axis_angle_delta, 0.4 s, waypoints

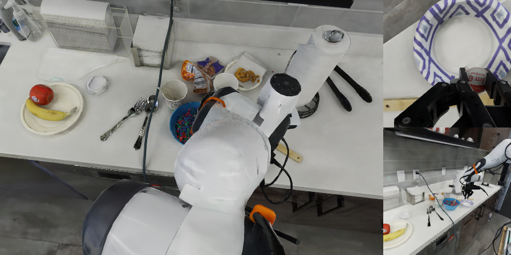R 525 -254 74, 1 3 -100, 62 79 2, 27. Camera 162 -67 915, 45 1 -89, 2 -100 0

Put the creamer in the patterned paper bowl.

position: 0.1 -0.2 -2.6; rotation: -0.74 0.22 -0.63 2.0; gripper: 0.0
